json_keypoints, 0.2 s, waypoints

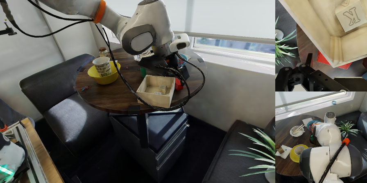R 678 -309 29, 28 -14 -95, 16 98 -9, 88. Camera 214 -579 393, 52 60 -61, 69 -71 -12
{"arm": {"points": [644.2, -292.9, 142.8, 668.9, -362.4, 33.8, 686.5, -256.2, 23.7]}}

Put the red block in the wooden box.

{"arm": {"points": [646.1, -294.4, 140.7, 671.7, -363.1, 31.5, 688.6, -257.1, 21.9]}}
